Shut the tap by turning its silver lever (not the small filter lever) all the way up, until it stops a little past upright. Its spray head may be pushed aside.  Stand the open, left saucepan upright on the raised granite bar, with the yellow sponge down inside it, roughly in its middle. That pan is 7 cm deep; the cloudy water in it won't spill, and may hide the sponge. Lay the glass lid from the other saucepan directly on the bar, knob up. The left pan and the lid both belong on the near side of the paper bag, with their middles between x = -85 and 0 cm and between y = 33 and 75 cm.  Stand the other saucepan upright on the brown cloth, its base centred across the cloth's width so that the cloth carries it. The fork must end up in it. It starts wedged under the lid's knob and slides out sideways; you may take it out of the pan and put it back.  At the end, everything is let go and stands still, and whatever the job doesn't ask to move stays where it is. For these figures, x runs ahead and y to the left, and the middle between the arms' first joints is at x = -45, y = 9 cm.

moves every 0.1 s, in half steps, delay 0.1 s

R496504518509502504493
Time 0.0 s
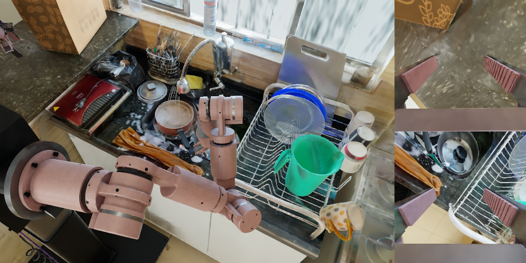C552 R515714393517595526597479515081e516686334 L317690501514595527535521409081e271662486

R490508535520502507493 L497504499
R482514558532504512478 L497504499
R477518574541504516482e462552439
R477522583544504517472e444560431
R479526587546506518483
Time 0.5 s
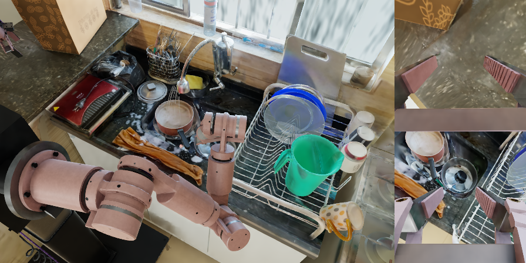C552 R511716411509583555599486506053e506696326 L317690501514595527535521409081e271662486

R479528598548508517474
R482532604545508516483
R485532609542506514478
R488536611538508511487
R494536613533508507486
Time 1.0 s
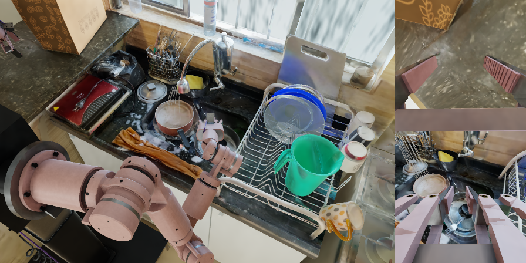C552 R509722437506556583600497496020e485708318 L317690501514595527535521409081e271662486

R498536613529506502493
R502530606525506500494
R502530599522506502500
R502522574516504500493
R501518552510502501500
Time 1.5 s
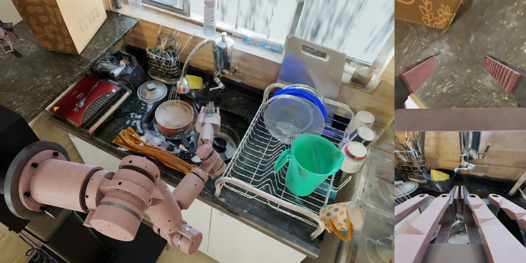C552 R511729465511534593599499489002e475709327 L317690501514595527535521409081e271662486

R498508526
R497504506
hold
hold
R502504520
R505508538
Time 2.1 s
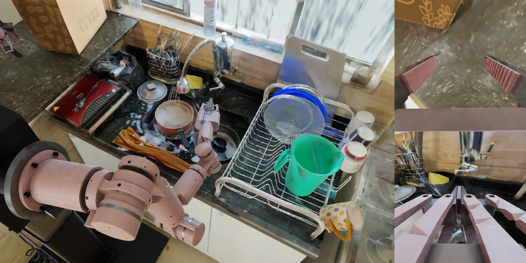C552 R511732471511531594599500488000e477707333 L317690501514595527535521409081e271662486

R508506552
R510508560
R508504555
R505502547
R503482526
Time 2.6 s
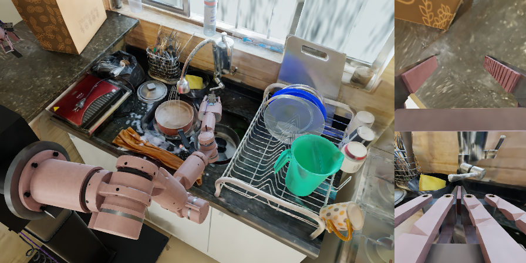C552 R514733485511531594599500488000e479703344 L317690501514595527535521409081e271662486

R497466506
R498464496
R497466495
R504468498
R507470501
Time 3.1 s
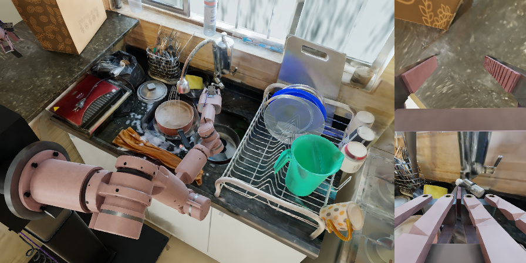C552 R513723486511531595599501488000e480702346 L317690501514595527535521409081e271662486

R510474501
R512476505
R516478507
R518480508
R523484508
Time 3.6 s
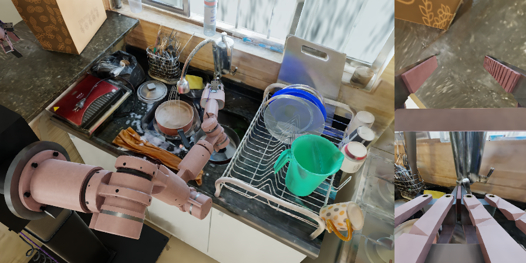C552 R517718487511531594599500488000e482700348 L317690501514595527535521409081e271662486

R524486510
R518490508
R512494505
R511498503
R512498505
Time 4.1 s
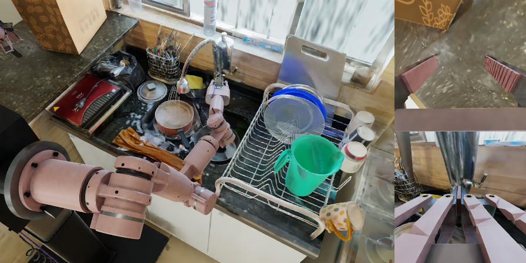C552 R521716488510531594599501489000e485698350 L317690501514595527535521409081e271662486

R506498503
hold
hold
hold
R489502488
R475502475
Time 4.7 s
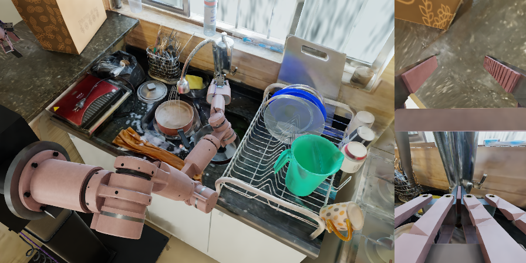C552 R521714488511530595599500489000e483698351 L317690501514595527535521409081e271662486

R449510473491502500514
R427520476482502501508
R421522493480502497515
R421524509479502495507
R422522529482498492517
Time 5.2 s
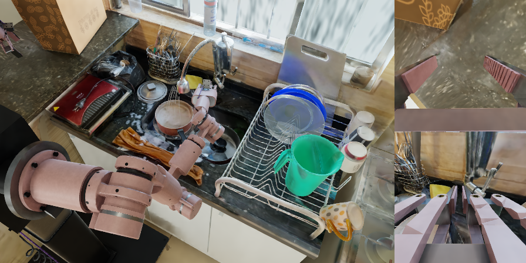C552 R505721484514545588599497486014e472700352 L317690501514595527535521409081e271662486

R432518542484496488513
R435518547483496486519
R436516549485496485513
R436516546488492486517
R442516543489490488511
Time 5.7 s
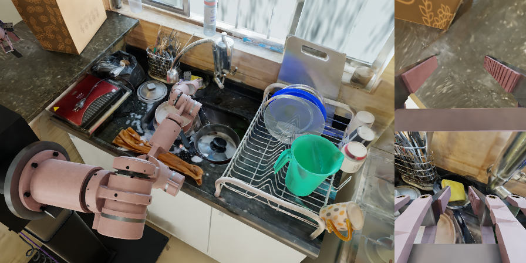C552 R491725495518554582598485489037e462693363 L317690501514595527535521409081e271662486

R469516540491478489508
R488514536494466489500
R507512526495470491500
R507508521496476493500
R504504511498488496500
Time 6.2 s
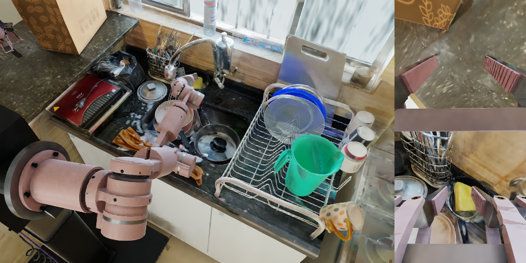C552 R484730504503559581596475515045e470685371 L317690501514595527535521409081e271662486

hold
hold
hold
R499512507499498498500
R501522515500494496500
R502526520498496496500
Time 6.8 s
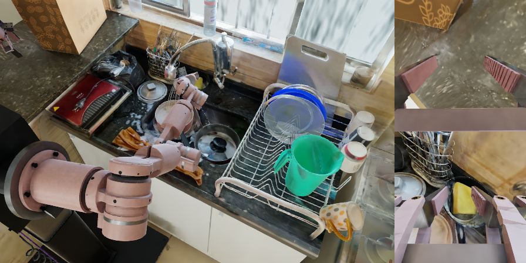C552 R485731505502559580595474517045e472681374 L317690501514595527535521409081e271662486

R502528520499498498500
R498524517
R499520514
R509510511
R517502506
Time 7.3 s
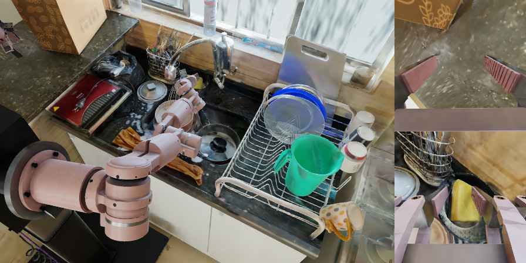C552 R485738510501560580594472520045e474672380 L317690501514595527535521409081e271662486

R523490504
R523482501
R525480500
R527478499
R508486493
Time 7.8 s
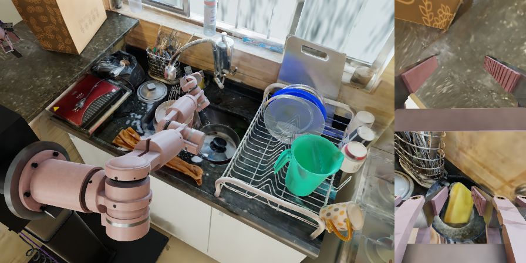C552 R491733511501559581594473519045e476670381 L317690501514595527535521409081e271662486

R490496490
R490506490
R498502496
hold
hold
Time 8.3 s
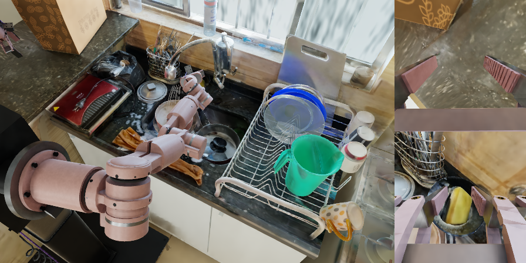C552 R491732510501559581594472519045e476673379 L317690501514595527535521409081e271662486

hold
R499508498496506497506
R498514496494512497506
R496520497492516493509
R500524496491520491507
R500520496493516492505
R503516496494512494500
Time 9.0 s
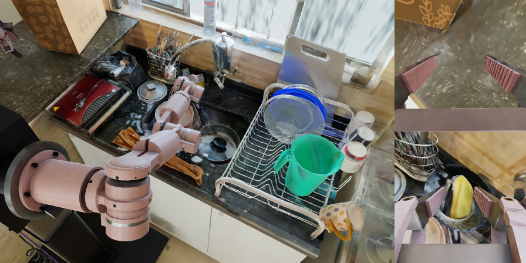C552 R491738508515564575595469508054e472670381 L317690501514595527535521409081e271662486

R502510499496506497460
R498502501500500500460e500490504
R500500500501500502467e502504499
R502500499500500500486
R500500500500500500491
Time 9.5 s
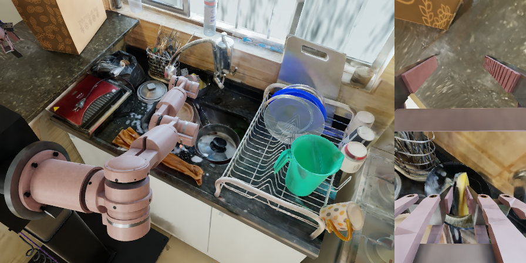C552 R491739508519565574594467504022e471666383 L317690501514595527535521409081e271662486

R500502500500500500491
R500500500500500500491
hold
hold
hold
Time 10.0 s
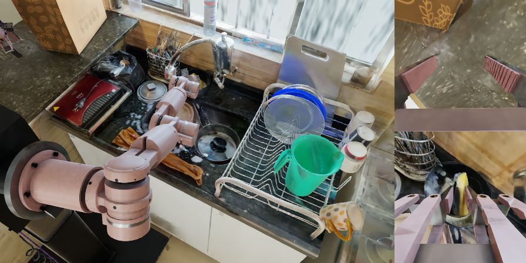C552 R491739508519565574594467504021e471667383 L317690501514595527535521409081e271662486

hold
R499486494500490500490
R498472488500480500490
R501462481504476498489
R504452477505474497490
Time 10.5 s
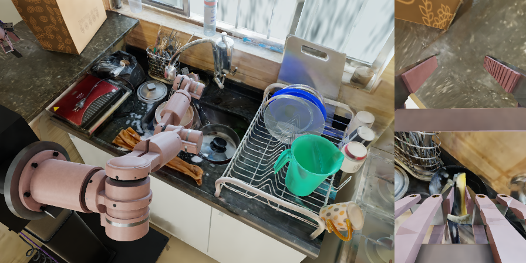C552 R491733506510564576593467515018e476675377 L317690501514595527535521409081e271662486

R508442473509476495490
R513432470515480494494
R519428460517488493494
R524424453518494492493
R522440461514498492490
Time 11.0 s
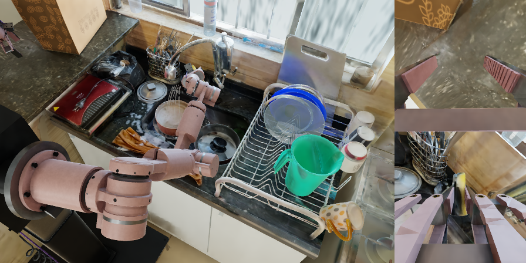C552 R494714497501553585588459525018e486686365 L317690501514595527535521409081e271662486

R518458470509500495490
R507478484
R503496494
hold
hold
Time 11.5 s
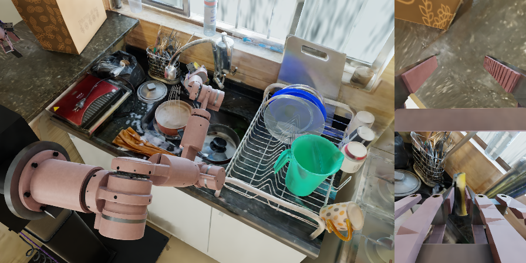C552 R496709493502550587587456523018e490690358 L317690501514595527535521409081e271662486

hold
R489502481
R480502463
R464506435
R453506414
R450520418497500499490
R449532428495500498490
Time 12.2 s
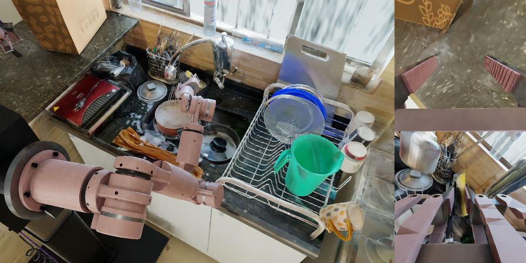C552 R486711476502550586587457523018e487698348 L317690501514595527535521409081e271662486

R450556459487502501490
R453578489480502502490
R453594510476502502490
R452606520473504501490
R463610525485502501490
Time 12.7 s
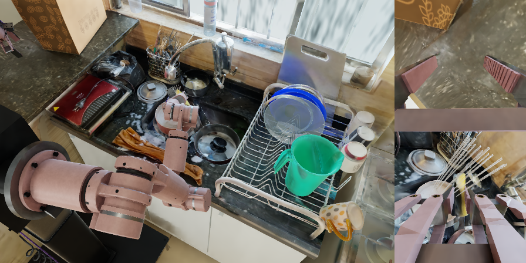C552 R475734472504566575588462528017e478701347 L317690501514595527535521409081e271662486

R475612525494500501490
R491606516
R494588515
R498562508
R499544503
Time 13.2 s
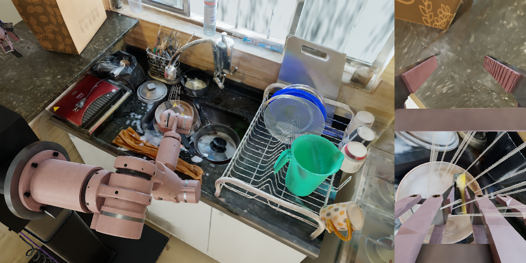C552 R472758477504568573588463529017e472700351 L317690501514595527535521409081e271662486

R501520502
R500506500
hold
hold
R499500498498506505514
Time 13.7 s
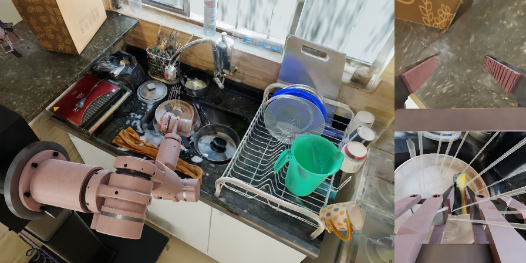C552 R472760478504568573588463529017e471700351 L317690501514595527535521409081e271662486

R497502499499510510510
R496500500499512514521
R496500497497514515514
R497500499496514514520
R496500500498512513513
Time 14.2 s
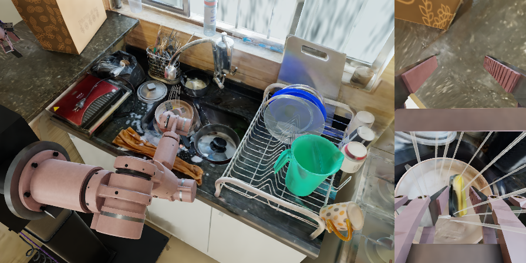C552 R471760478504570571595475520042e469700352 L317690501514595527535521409081e271662486

R496498502499506507509
hold
hold
hold
R495490487
R490480474
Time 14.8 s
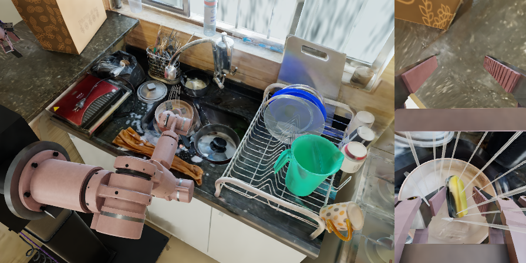C552 R470759477504570571596478517049e466700351 L317690501514595527535521409081e271662486

R498476471504512507500
R507474476509526513500
R516478484512538518500
R523482487514544525500
R528482489516548525500
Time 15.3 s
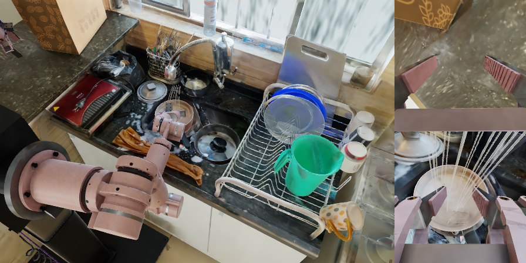C552 R473753472513565574599491490049e456703345 L317690501514595527535521409081e271662486

R532484487516552525500
R539490479512546521491
R549496473509538516491
R546500475505524509487
R534504479501512502492
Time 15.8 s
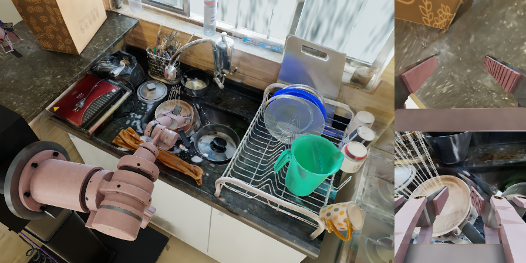C552 R484750466531561573588509454039e441702343 L317690501514595527535521409081e271662486

R519502489500506500495e512506493
R505502497e513506495
hold
hold
hold
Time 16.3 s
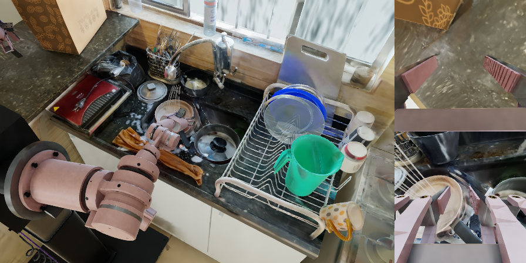C552 R487751464533561572587510451035e442702342 L317690501514595527535521409081e271662486

R503518510
R506536519
R511550524
R512560525
R510552518
R506538511
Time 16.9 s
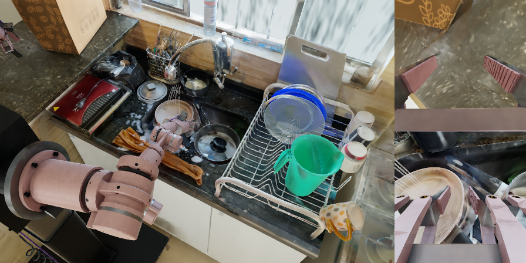C552 R489764470533561572587510452035e446702346 L317690501514595527535521409081e271662486

R503520505500500500466
R501508502500500500466
R500502500500500500477
R500500500499500498493
R500500500500500500492
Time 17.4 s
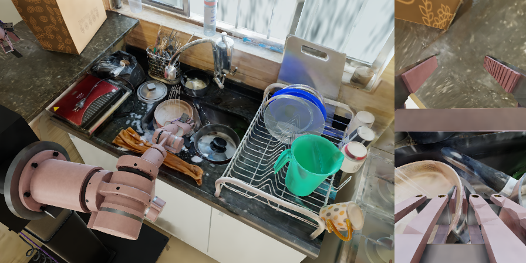C552 R489766471533561572587510451009e448701348 L317690501514595527535521409081e271662486

R500500500500498500492
hold
hold
hold
hold
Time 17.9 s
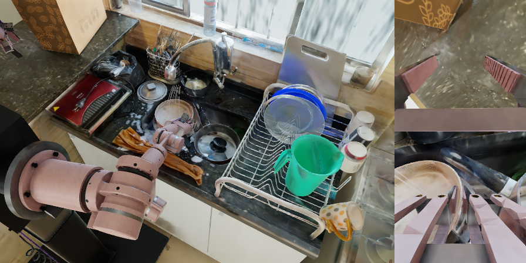C552 R490766471533561572587510452009e448701347 L317690501514595527535521409081e271662486

R497482495
R495464491
R490438482
R487418473
R479400461
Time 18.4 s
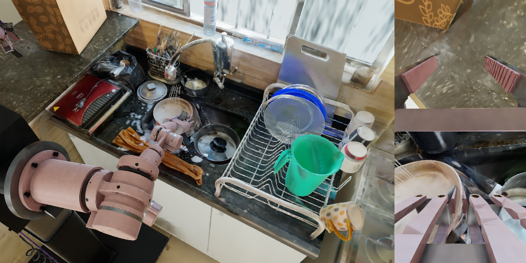C552 R488755466533562571587508452009e445703343 L317690501514595527535521409081e271662486

R474388453503496501492
R454392450503480501492e512520452
R438400450502468499492e541526455
R426408449500460500492
R418412454500456500492
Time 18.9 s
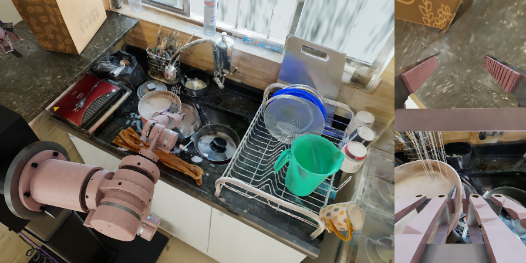C552 R474728453516562577595510472009e445705335 L317690501514595527535521409081e271662486

R413414466502456499492
R406416479502460499492
R401420495500464500492
R397422509500468500492
R392422516499468498492
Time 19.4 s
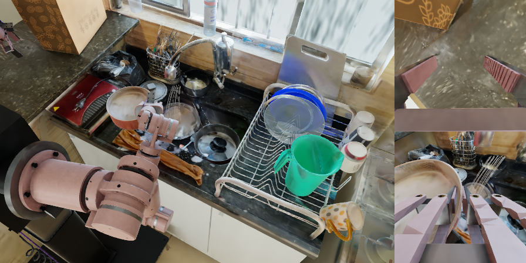C552 R448708448488563577599509508009e452703343 L317690501514595527535521409081e271662486

R390424520499468498492
R390424520500470500492
R389426518500470500492
R386432517499472498492e482442567
R383440516497474499492e483442560
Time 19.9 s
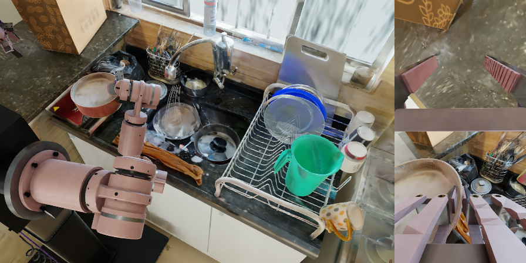C552 R419690453469565569593508535009e446691361 L317690501514595527535521409081e271662486

R380452514500476500492
R374460512500478500492
R371478510498482501492
R370486508500486500492e476464518
R369498503500490500492e484468516
